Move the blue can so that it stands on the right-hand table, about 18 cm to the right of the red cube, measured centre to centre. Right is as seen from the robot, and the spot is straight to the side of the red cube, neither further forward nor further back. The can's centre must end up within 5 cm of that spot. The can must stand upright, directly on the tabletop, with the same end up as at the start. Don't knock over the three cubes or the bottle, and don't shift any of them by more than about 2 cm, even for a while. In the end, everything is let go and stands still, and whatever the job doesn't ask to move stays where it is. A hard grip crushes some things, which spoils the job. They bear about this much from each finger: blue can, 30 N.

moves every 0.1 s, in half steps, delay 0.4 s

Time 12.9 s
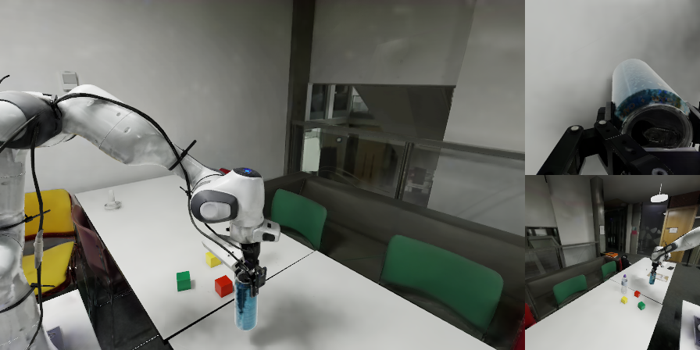C518 R493638408500600501432499574066e386521391

R524550562
R525564557
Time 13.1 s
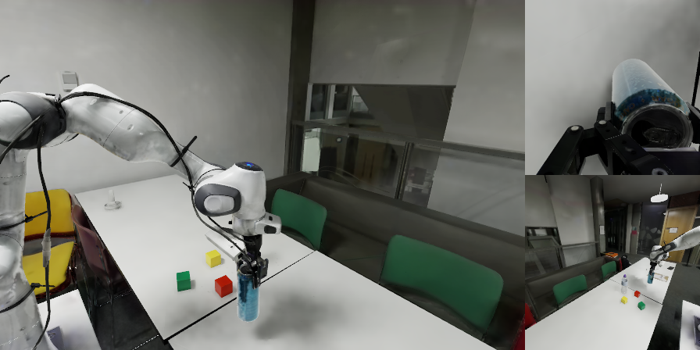C518 R494637413500600501432500574066e387522393

R524566549
R525564543
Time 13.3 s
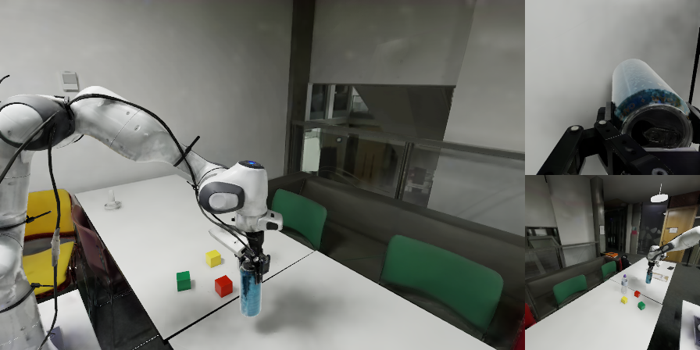C518 R496638418500600500432500573066e389523395

R522552534
R520544530
